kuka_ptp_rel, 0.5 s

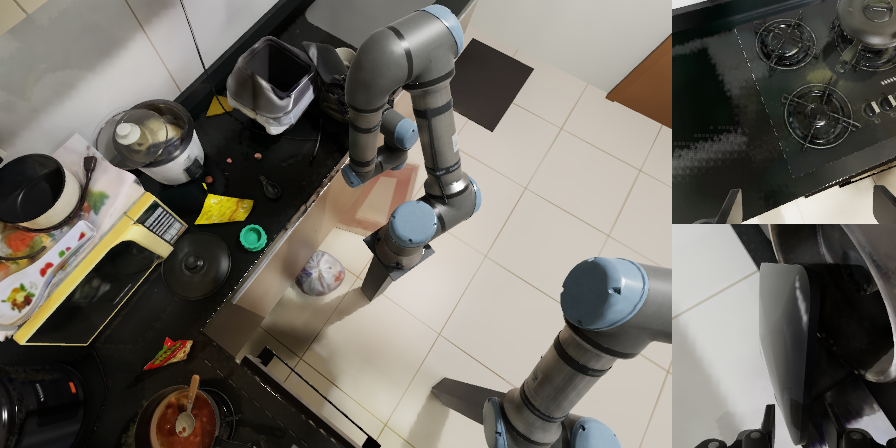R joints -183 -128 -146 84 101 118, -110 -814 163, 14 -98 -17, 48 21 -85, 36. L joints -45 -53 -111 -87 69 41, 374 354 403, 46 -4 -89, -1 -100 5, 88. Camera 335 -164 1072, -19 -27 -94, -82 57 0

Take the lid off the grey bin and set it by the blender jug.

R: PTP_REL {A1 0.33, A2 -0.34, A3 1.61, A4 -1.26, A5 -0.31, A6 -0.04}
R: GRIP(0.0)
